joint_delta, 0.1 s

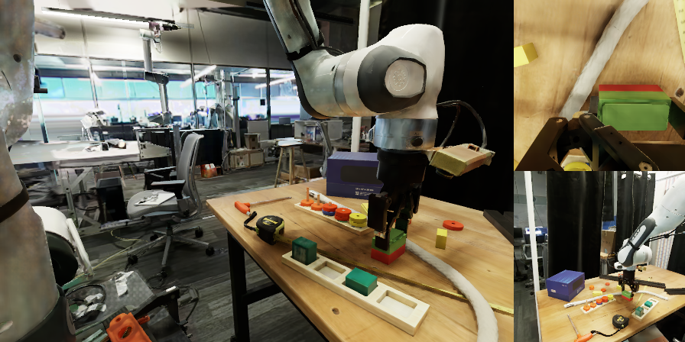R joints -11 15 -5 -129 3 143 -105, 517 -146 33, -1 0 -100, -100 6 1, 64. Camera 61 -307 261, 64 74 -21, 75 -66 -3

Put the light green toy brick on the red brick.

R500501500498500504500465
